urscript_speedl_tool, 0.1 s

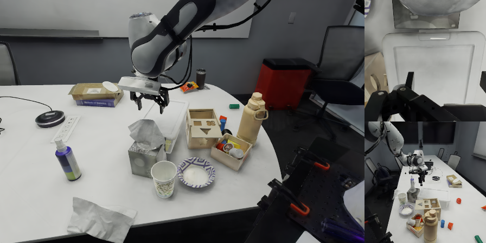R -114 398 641, 0 99 10, -97 -2 24, 88. Camera 609, 2 57 82, 100 -3 0

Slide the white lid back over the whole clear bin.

speedl(in_tool([0.000, 0.000, 0.000, 0.00, 0.01, 0.02]), a=5)
rq_move(0)
